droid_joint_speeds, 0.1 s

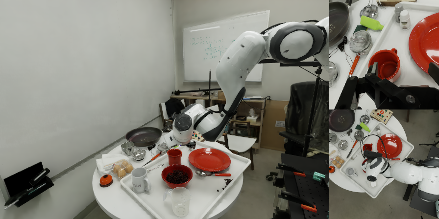R joints 18 43 -13 -105 -68 141 -27, 677 -41 164, 33 -65 -68, -94 -19 -27, 88. Camera 316 720 617, 50 -82 -27, -86 -51 -5

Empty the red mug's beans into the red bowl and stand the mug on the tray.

done
